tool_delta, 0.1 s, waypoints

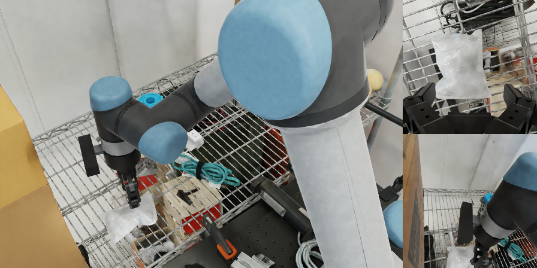R -165 799 605, 0 100 0, -34 0 94, 85. Camera 897, 0 72 70, 100 0 0

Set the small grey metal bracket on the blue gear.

R450596530500500518501
